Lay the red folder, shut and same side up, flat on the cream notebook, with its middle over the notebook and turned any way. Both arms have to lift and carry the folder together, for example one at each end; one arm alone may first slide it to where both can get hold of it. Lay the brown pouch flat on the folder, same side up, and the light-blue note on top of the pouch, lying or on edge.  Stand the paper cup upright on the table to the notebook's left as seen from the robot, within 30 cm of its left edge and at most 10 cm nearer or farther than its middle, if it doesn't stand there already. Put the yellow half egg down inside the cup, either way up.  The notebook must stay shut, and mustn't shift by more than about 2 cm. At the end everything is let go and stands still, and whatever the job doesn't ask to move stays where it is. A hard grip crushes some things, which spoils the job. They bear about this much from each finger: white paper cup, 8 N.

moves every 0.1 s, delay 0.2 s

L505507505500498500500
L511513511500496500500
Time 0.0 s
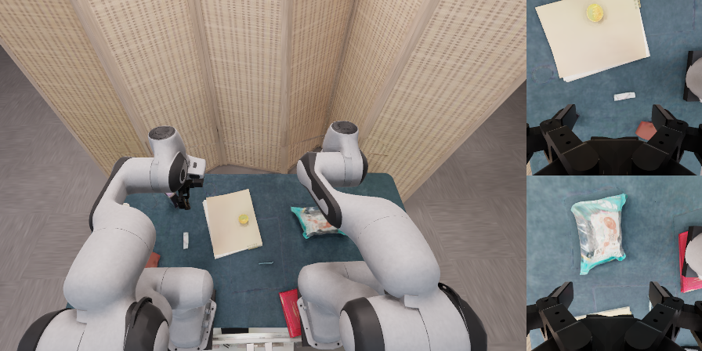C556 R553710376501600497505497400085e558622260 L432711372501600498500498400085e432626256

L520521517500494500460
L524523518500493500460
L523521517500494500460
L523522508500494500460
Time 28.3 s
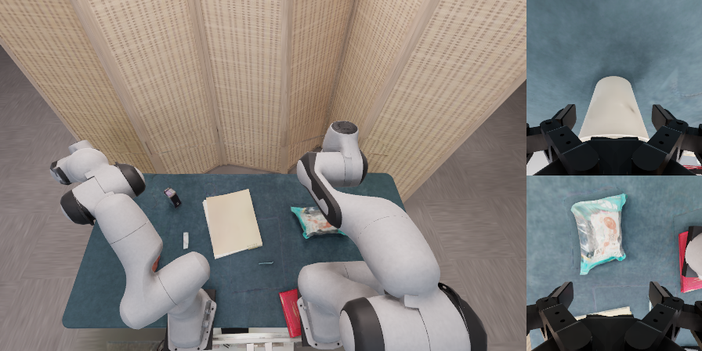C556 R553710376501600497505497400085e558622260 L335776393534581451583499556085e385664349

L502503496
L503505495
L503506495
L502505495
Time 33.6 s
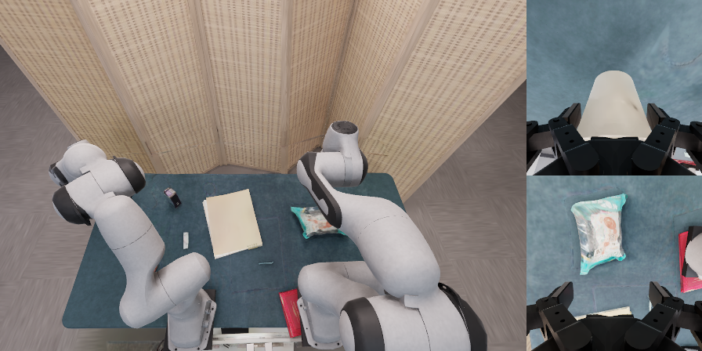C556 R553710376501600497505497400085e558622260 L347766386537581455577500564074e392649343

L524497491500493501500
L528499491500491500500
L536500488500490499500
L525499491501493500500
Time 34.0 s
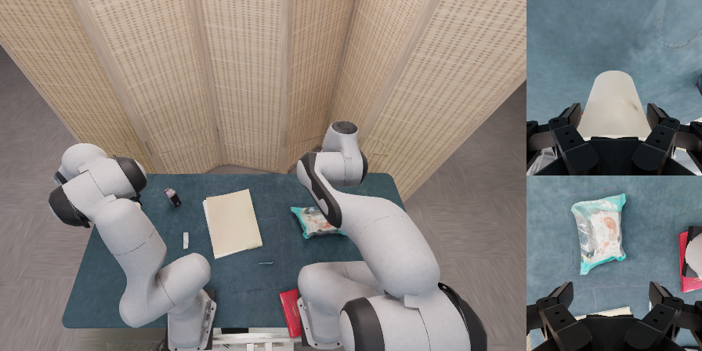C556 R553710376501600497505497400085e558622260 L358765382542581460569501572074e397641338

L524502492500493500500
L528507491500490500500
L534510487500490499500
L521506493500494500500
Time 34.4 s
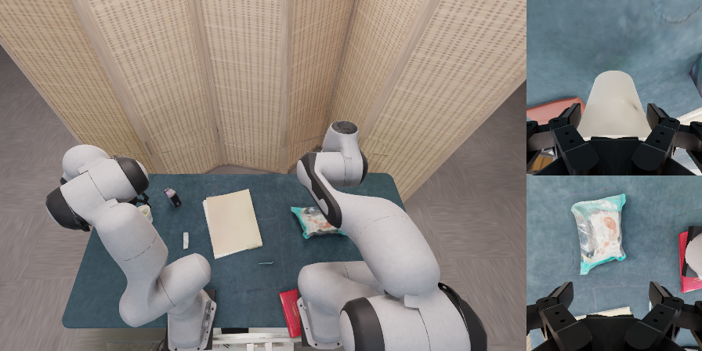C556 R553710376501600497505497400085e558622260 L369765378547581465560500580074e401636333

L509510499500496500500
L503517502500497500500
L504517500
L502515500
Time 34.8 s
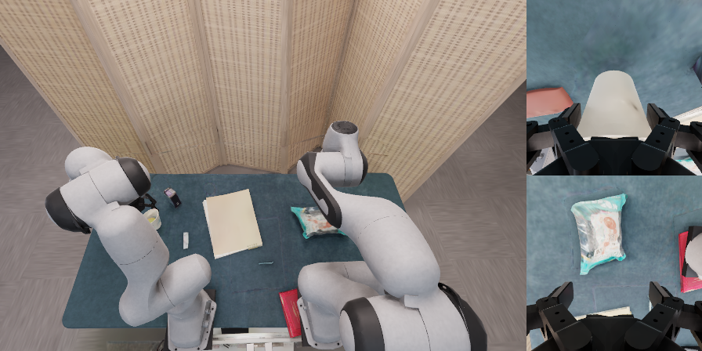C556 R553710376501600497505497400085e558622260 L377769376549581469553500585074e404633332

L500510503
L500513502
L500511502
L500507503
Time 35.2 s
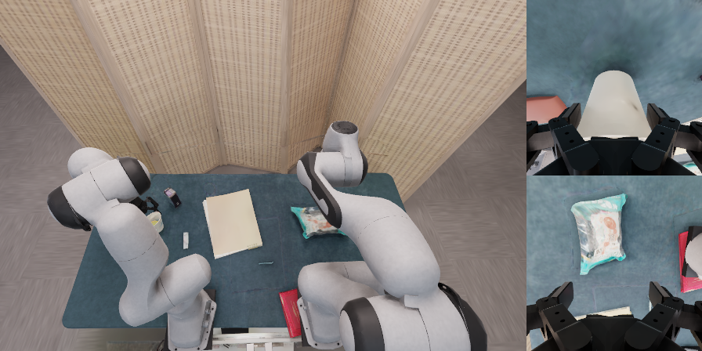C556 R553710376501600497505497400085e558622260 L378775375550581469552500585074e402635334

L500505503
L500508503
L500509503
L500508503
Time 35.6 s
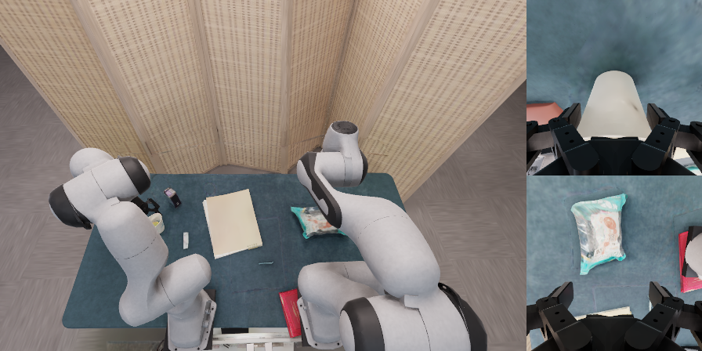C556 R553710376501600497505497400085e558622260 L378778375550581469552500585074e401637336

L500506502
L500504502
L500502502
L500500503
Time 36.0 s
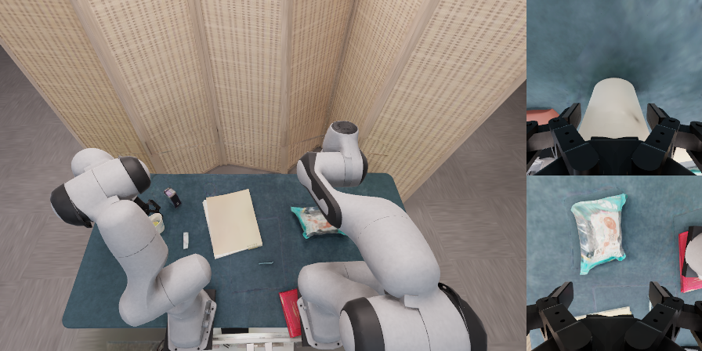C556 R553710376501600497505497400085e558622260 L378781375550581469552500585074e400639337

L500500502
hold
hold
hold
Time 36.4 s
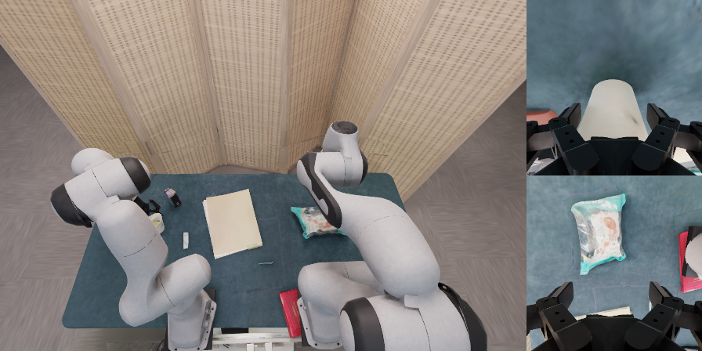C556 R553710376501600497505497400085e558622260 L378781376550581469552500585074e400639337

hold
L500500500500499500511
L500500500500499500511
L500500500500500500508
hold
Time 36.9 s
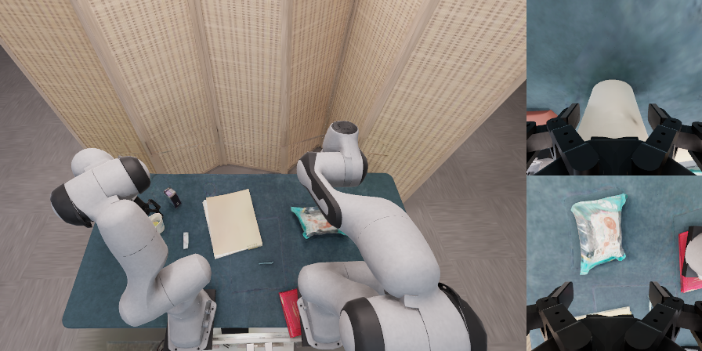C556 R553710376501600497505497400085e558622260 L378781376550581470552500586081e400639337

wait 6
L498497501
L496494503
L492486505
L490480507
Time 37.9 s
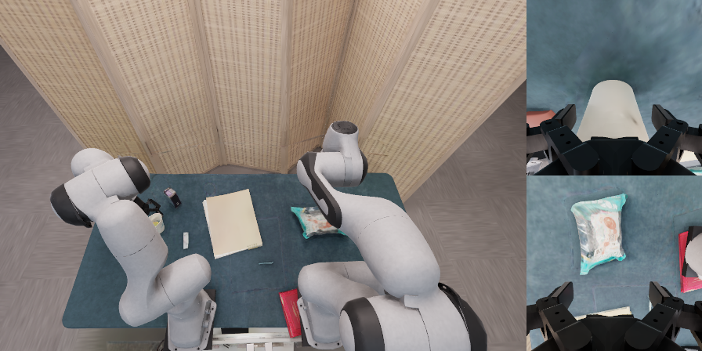C556 R553710376501600497505497400085e558622260 L377780376550581470552500586085e400639337

L485472510
L482469511
L479464513
L477461514
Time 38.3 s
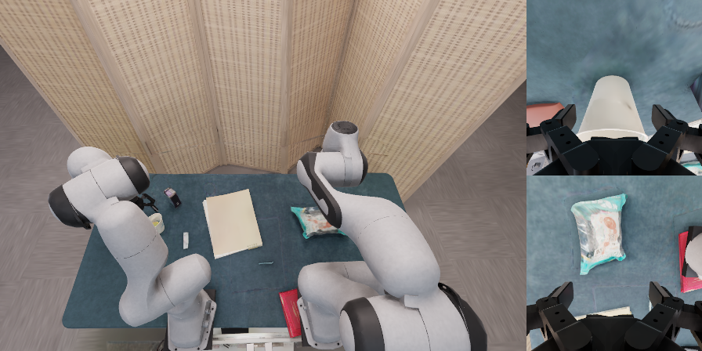C556 R553710376501600497505497400085e558622260 L372772379550581470552500586085e400637336

L486475509
L496492503
L504505498
L502503500
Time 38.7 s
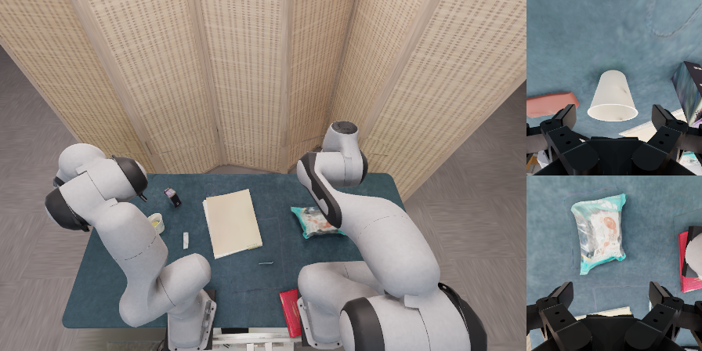C556 R553710376501600497505497400085e558622260 L364760384550581470552500586085e400636334

L500497502
L500497500
hold
hold
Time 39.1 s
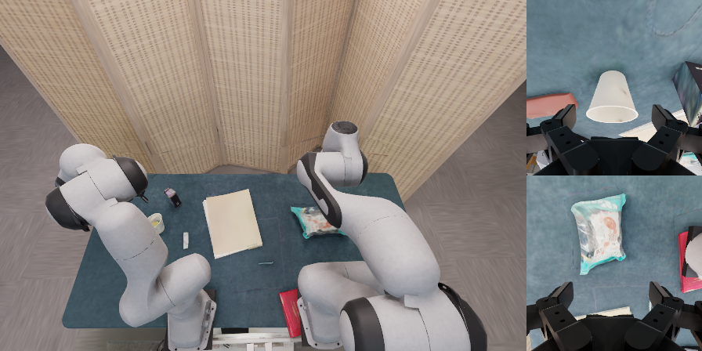C556 R553710376501600497505497400085e558622260 L365761384550581470552500585085e400637334

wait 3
R505505499499500500500 L511496497502503499500
R510509498497499499500 L522492493504507499500
R513511498497499499460 L533491489505509499460
R511509500497499500460 L534493487505509499460
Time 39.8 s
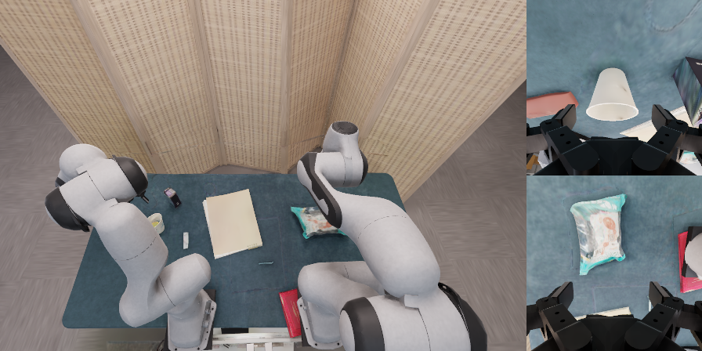C556 R554711375501600496505496400085e558622260 L368760383550581469554498584085e401635333

R509507499498499500460 L533496486505509499460
R507506499498499500460 L521498491504506500460
R509508498498499499460 L523497492504507500460
R513510498497499499460 L527498491504509498460
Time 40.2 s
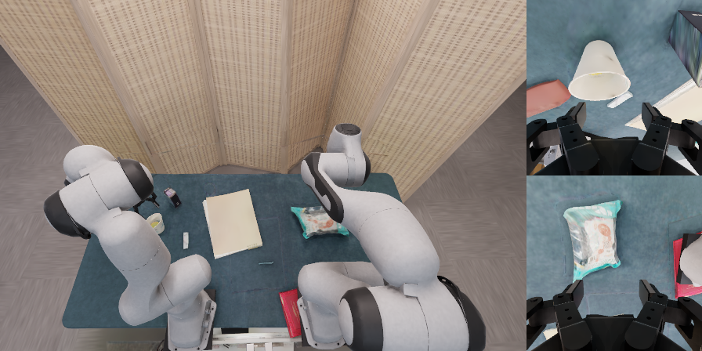C556 R558715374502600492506492401059e557621263 L381757379548582469564491576058e409628326

R517513496496499499460 L536498488504510498460
R512509499498499500464 L525498492504506500465
R511508498498499500473 L523498497504506499475
R512510495497499499482 L528499499504509498484
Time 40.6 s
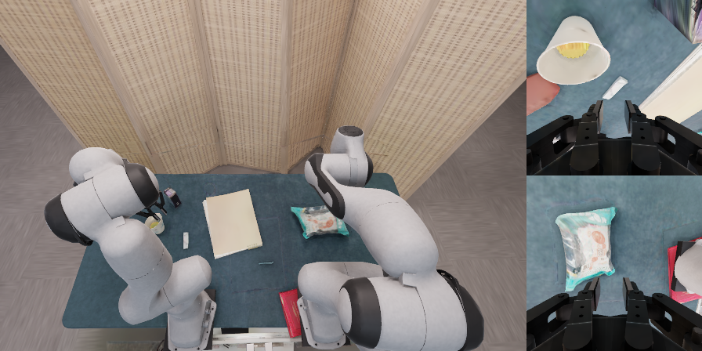C556 R563719373503599487507487401022e557620266 L393756375546583468573486567021e414625321

R517513493496499499491 L539500500505511498493
R511509498 L526499500504506500500
R510507497498499500500 L522499501503505499500
R512509494496498499500 L525500504504508498500
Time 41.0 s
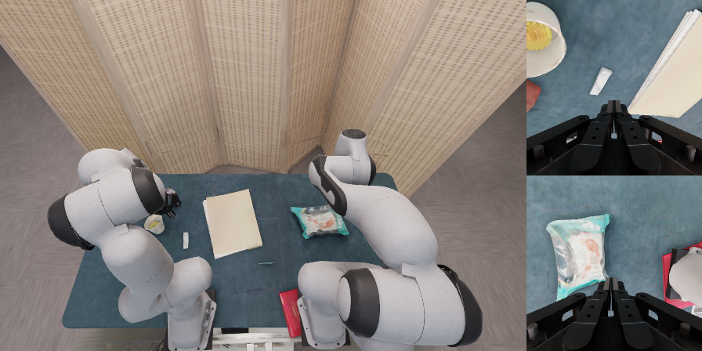C556 R568722371504599483508483402001e557619269 L405755376543584468580480556001e419622317

R516513492495498499499 L538500509504511498499
R512509496 L527500506503507500499
R510508495498499500499 L522499503503506499499
R511509492497499500499 L526500501504508498499
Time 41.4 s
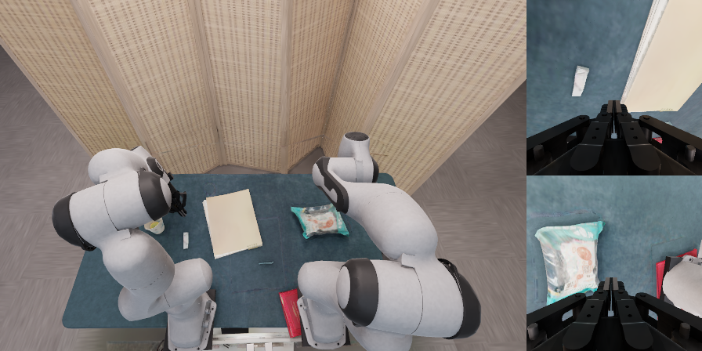C556 R573726369505597478510478403001e557618272 L416755378541585467586476545001e422621315

R514513489496499500499 L539500502505510498499
R510509494 L528501503503507499499
R509508494498499499499 L523501499503506499499
R510509492497499499499 L526501496504508498499
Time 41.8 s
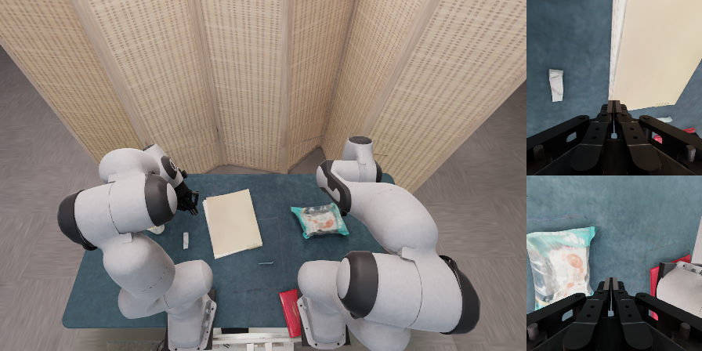C556 R577730365506596474511474404001e557617274 L428755379539586467590472533001e426621314

R513513488495499499499 L539501495505510498499
R509510493497499500499 L528500497503507499499
R507509493498499500499 L522501497502506499499
R507509490497499500499 L526501496503508498499
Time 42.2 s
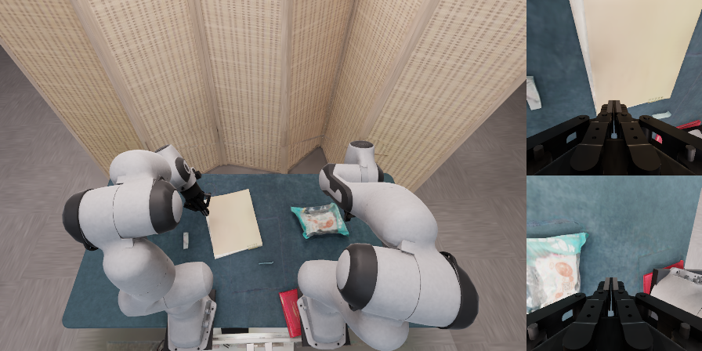C556 R581734362507595470512469406001e557617277 L440756378537587466592468521001e429620312

R510513485496499499499 L539502494504511498499
R507509491 L528501496503507499499
R506509492498499500499 L521501493503506499499
R507509489497498500499 L523501489503508498499
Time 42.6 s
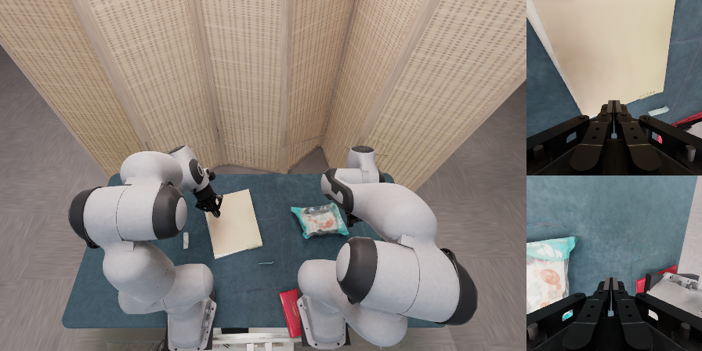C556 R584738357508593466513465407001e558616279 L452756377535587466594466508001e432620311

R510513485496498500499 L535502484504510498499
R507509491 L526501489503507499499
R504509491498499500499 L521501491503507498499
R503510488496499499499 L525501489503509498499
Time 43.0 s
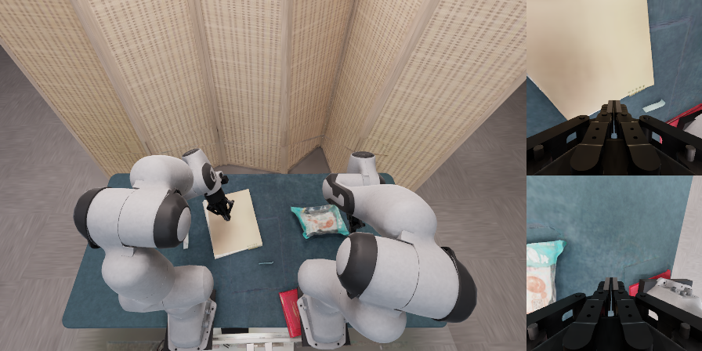C556 R587742353509592462515461409001e558616280 L463757373533588465593463495001e435619308

R504514483495499499499 L536502485503510498499
R504510490 L526502489503507499499
R503508491498499500499 L519502488503507498499
R503509487497499500499 L520502482503509498499
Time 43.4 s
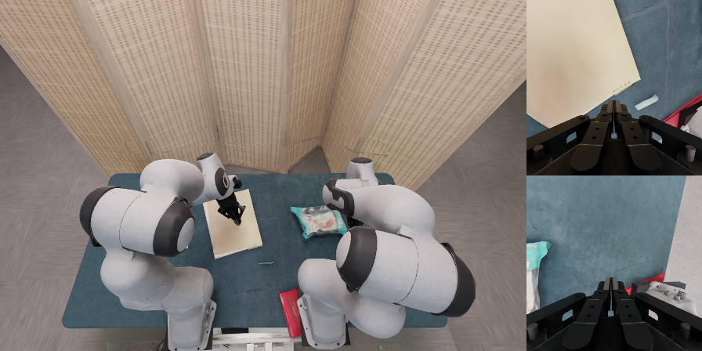C556 R588746348511590457516456412001e558615282 L475757368531588465591461482001e437619306

R503513483496499500499 L530502475503510498499
R503510490 L522501483503507499499
R502509491498499500499 L518502486502506498499
R501510488496499499499 L521502482502509498499
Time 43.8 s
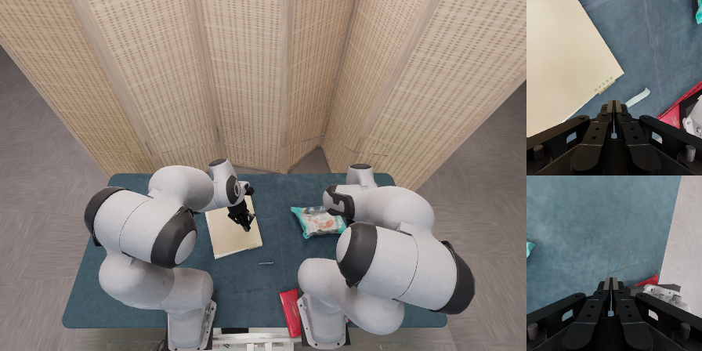C556 R589749342511588454517452414001e558615284 L484758361529589465586460469001e440619303

R501514483495499499499 L530503475503511498499
R501510489 L521502483503507499499
R501509490498499500499 L515502483502506498499
R501510487497499500499 L515503478502509497499
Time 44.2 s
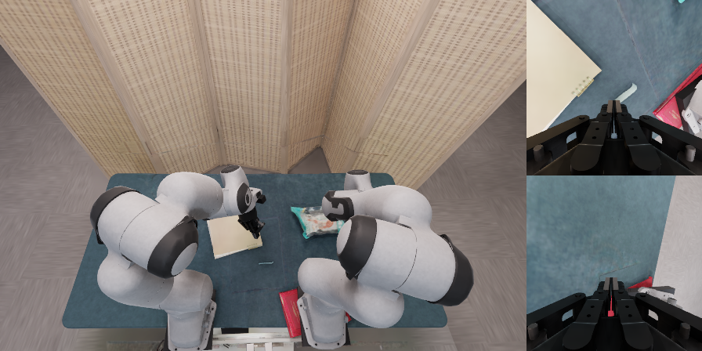C556 R590754337513585449517448417001e559615287 L494759354526590464581459457001e442619301

R500514484496499500499 L523504469503511497499
R500511491 L517503479503507499499
R500509491498499500499 L513503481502506499499
R500510488497499500499 L515503477502509498499
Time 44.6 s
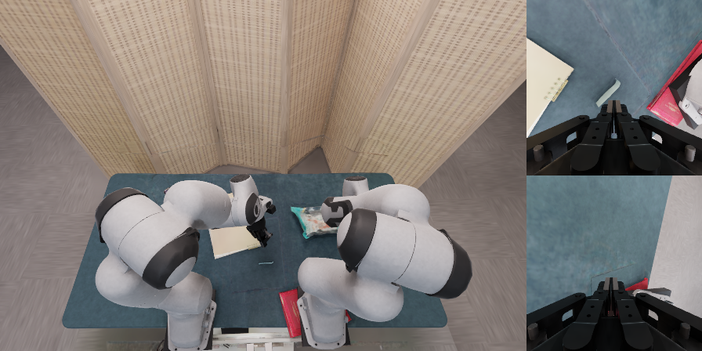C556 R590758332513583446518444419001e559615291 L501761345524590464573458446001e443618298

R499515484495499500499 L522505468502511497499
R500512490 L516504478502507498499
R500511492498499499499 L511505480501506498499
R499511490498499499499 L510506475502509498499
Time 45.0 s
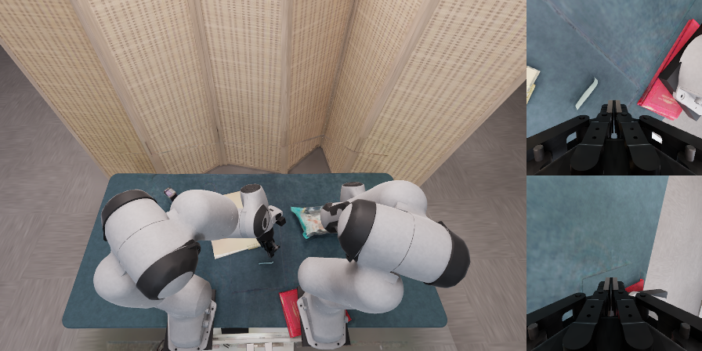C556 R589762327514580442520440422001e560615295 L508762335522590463565458436001e444618296

R498515486496499500499 L515508465502511498499
R499512491 L511505476502507498499
R500511493497500500499 L506507478501507498499
R499513491497499500499 L502510474502509497499
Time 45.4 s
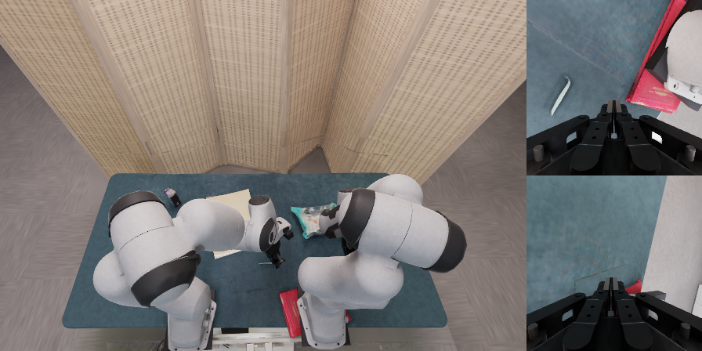C556 R589766322515577439520437425001e562615302 L513764324520591463555458428001e446619294

R497518487496499500499 L504512463502511498499
R498513493 L503508476502507498499
R500508496498500499499 L499510480501507498499
R501507498 L495513480501508498499
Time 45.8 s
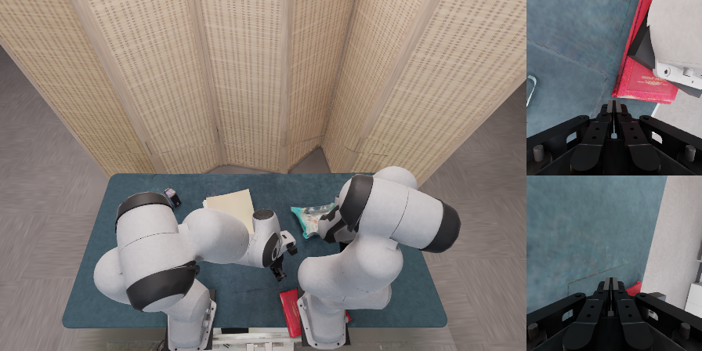C556 R588772318516574435521433429001e564616311 L515767313518591463544459420001e447619293

R500509496498499500499 L493515474501508499499
R499509498 L496511481501506498499
R500505499499500500499 L498507488501504498499
R500505499 L498509492501503499499
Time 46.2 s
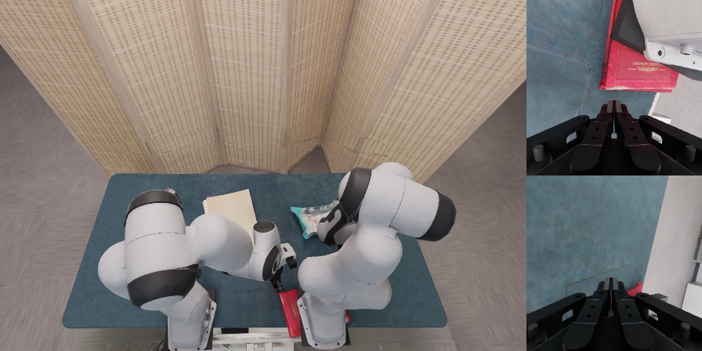C556 R588775316516573434521432430001e565618317 L513772304516591462534459415001e449619294

R500506499498500500499 L499509494501503499499
R500506499 L499510496500503499499
R500505500 L499508497500503499499
R499505500 L500506497
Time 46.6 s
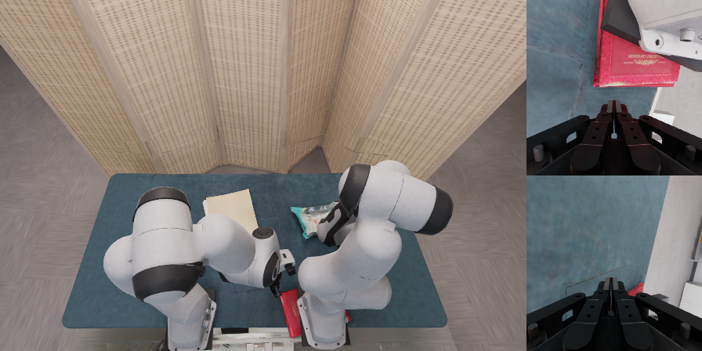C556 R588777315516572432521430431001e566619321 L512776301515591462529460413001e452620297

R499504499499499499499 L500506497500502499499
R500505499 L500507496500503499499
R500504500 L501506497
R500502501 L502502498
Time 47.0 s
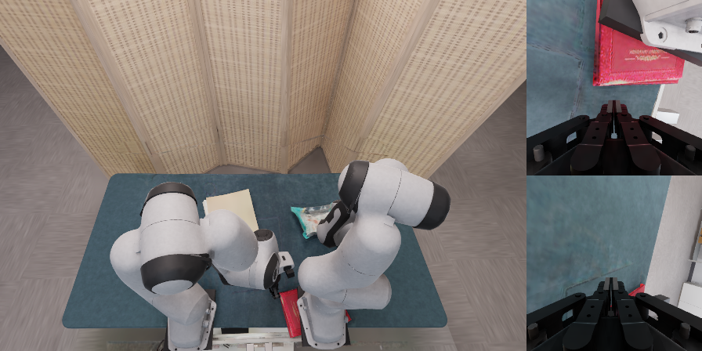C556 R587778315517571431521430432001e567620324 L511778300515591462526459412001e454621301

L502500499
hold
hold
hold
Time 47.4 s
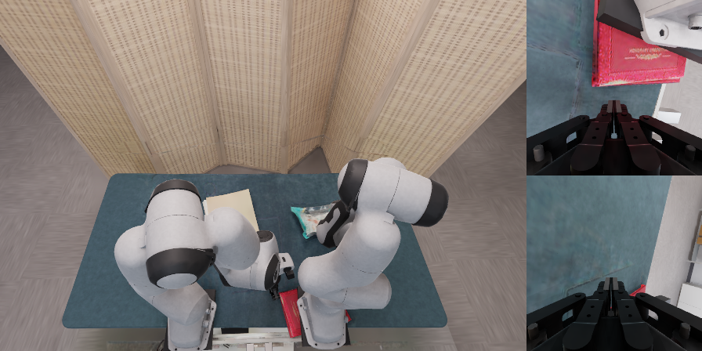C556 R587779315517571431521429433001e567621325 L511779300515591462525459412001e456622303

L502502498
L504504497500502500499
L505506496
L505506497500502500499
L503504498
L501505499
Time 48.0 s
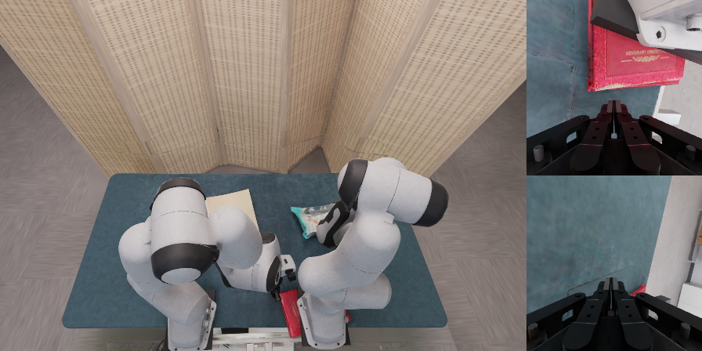C556 R587779315517571431521429433001e567621325 L513781298514591462523459412001e457623305

L501507500
L500507500
L501506500
L501504501
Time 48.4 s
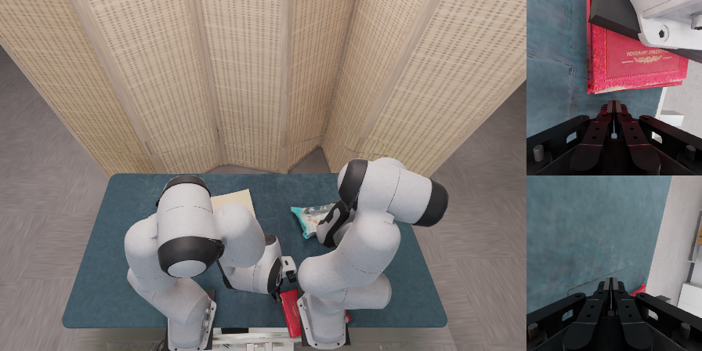C556 R587779315517571431521429433001e567621325 L513783298514591462522459411001e460624308

L501505500
L501505500
L500505500
L500505501
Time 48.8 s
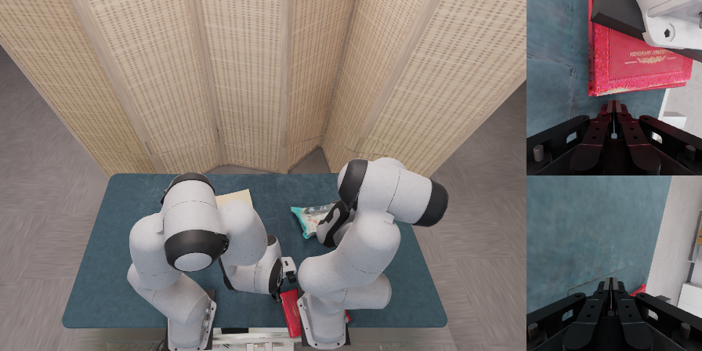C556 R587779315517571431521429433001e567621325 L513784298514591462522459411001e461626311

L500506501
L500500500
hold
L500499500
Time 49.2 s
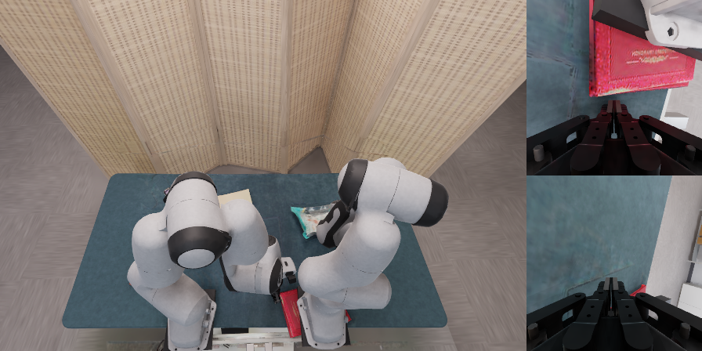C556 R587779315517571431521429433001e567621325 L513785298514591462522459411001e462626313

hold
L500497500
L501495501
L503496501
L505498501
L508500503500503501499
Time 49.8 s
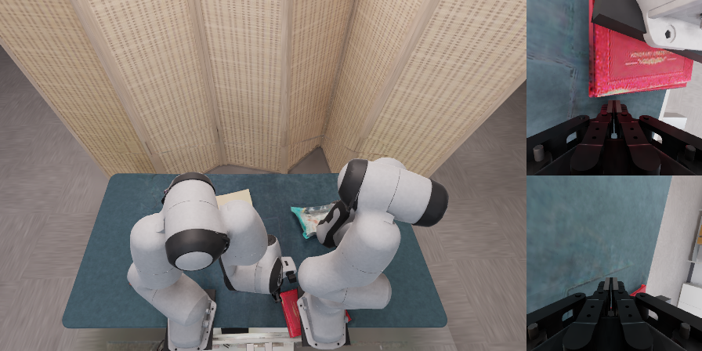C556 R587779315517571431521429433001e567621325 L514784298514591462522459411001e461626312

L511501506499504501499
L512501508497504500499
L511501508495504499499
L511501507495505499499
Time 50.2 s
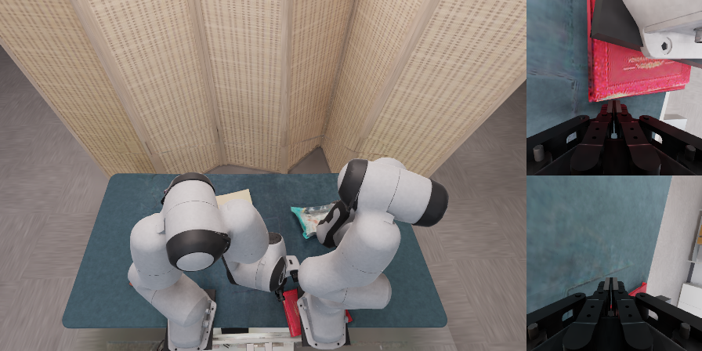C556 R587779315517571431521429433001e567621325 L517784300512591461519459411001e462626312

L511500508495505500499
L511501508495504500499
L511501508495504500499
L511501508495504500499
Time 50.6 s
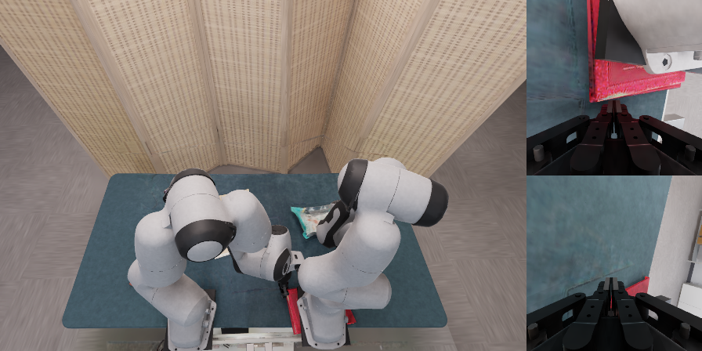C556 R587779315517571431521429433001e567621325 L521784303511588454513453413001e463628317

L511501507494505500499
L509501507495504500499
L507501506497503500499
L500496502
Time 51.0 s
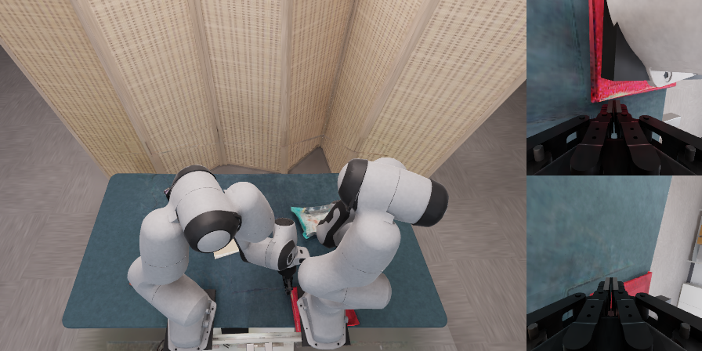C556 R587779315517571431521429433001e567621325 L525784306508585448507447415001e464630321

L496491500
L492491499499499501499
L492494498
L492497498498499500499
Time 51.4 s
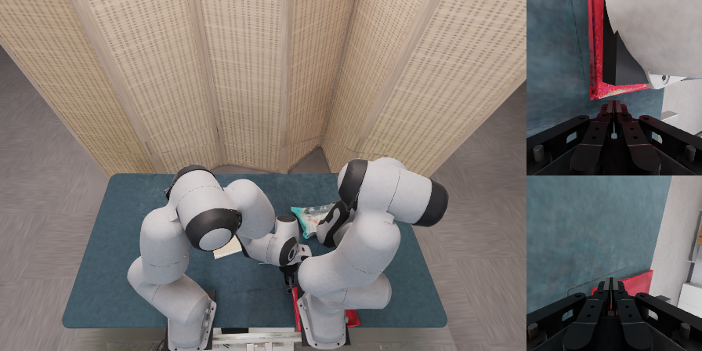C556 R587779315517571431521429433001e567621325 L526782306508584446506446416001e464630322

L494497499
L496497500
hold
hold
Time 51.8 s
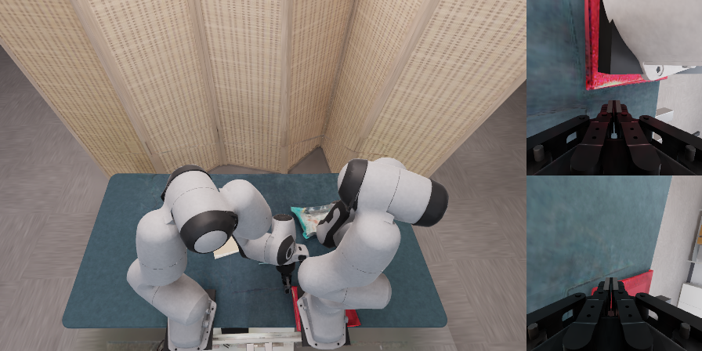C556 R587779315517571431521429433001e567621325 L523781306508583445507444417001e462629320

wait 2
R503502497500502500499 L501500501
R504503495500504500499 L503500502
R506503494500504501499 L504500503
R505502495500503501499 L503500504
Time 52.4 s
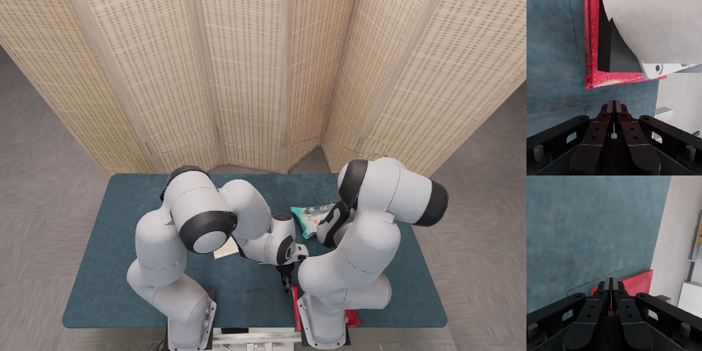C556 R588779314516571431520429432001e567621325 L523780306508583445507444417001e462629320

R505502495500504500499 L502501504
R505503494500504500499 L503501504
R504503496 L503501502
R502501499 L501501501
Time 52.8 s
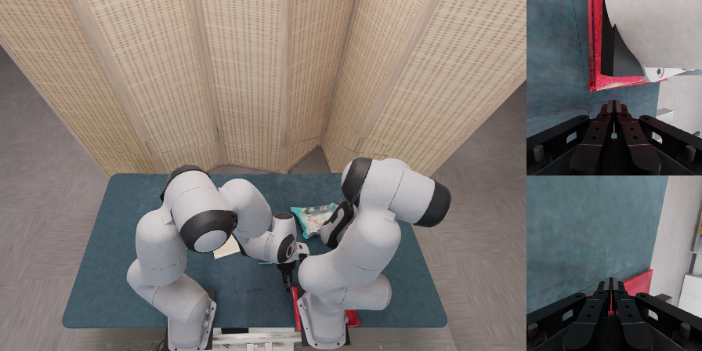C556 R589780312512571430516429431001e569622326 L524780307508583445507444417001e462629320

hold
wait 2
R500501500 L500503501
R500502500 L500505501
R500505500 L501507501
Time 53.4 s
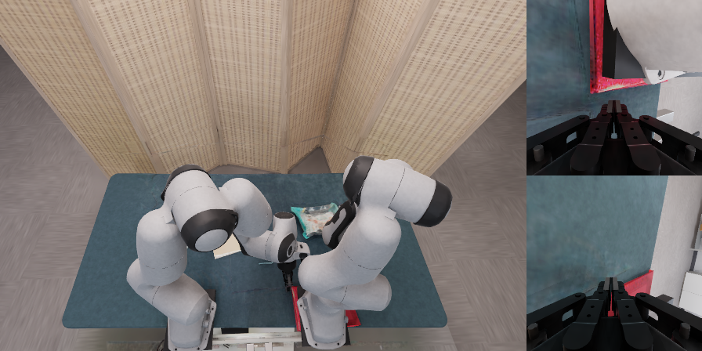C556 R590781312511571430516429431001e570622327 L525780307508583445507444417001e462629321

R500508500 L501508501
R501507500 L501506500
R501505500 L501506500
R501504500 L501505501
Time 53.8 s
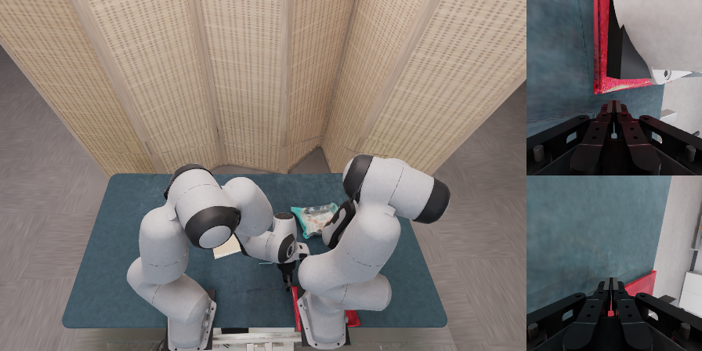C556 R590783312511571430516429431001e571624330 L525783308508583444507444418001e463631323

R500505500 L501506501
R500506500 L501505501
R501505500 L501505500
R501504500 L501505500
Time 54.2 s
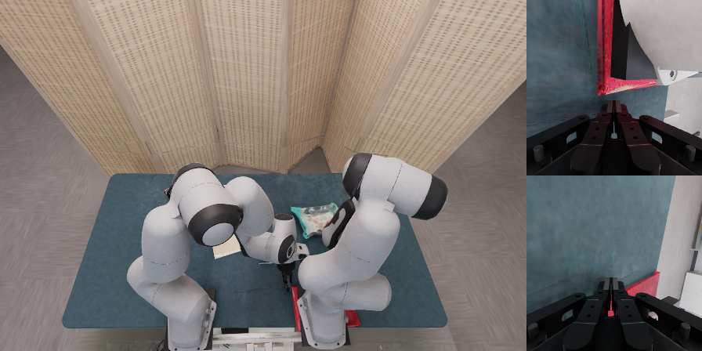C556 R590785312511571430516429431001e572625332 L525785308508583444507444418001e464632325

R500500500 L500500500
hold
R500499500
hold
R497498500 L503498500
R495497499 L506496500
R495498499 L506496500
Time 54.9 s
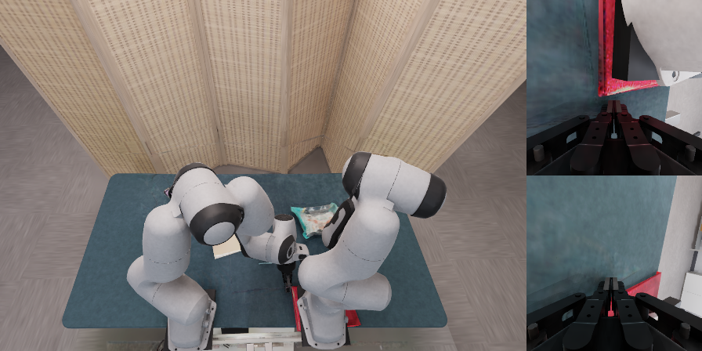C556 R590785312511571430516429431001e572625333 L525785308508583444507444417001e465632325

R494499500 L506498500
R493500500 L506500500
R491500500 L508500500
R491500500 L510500500
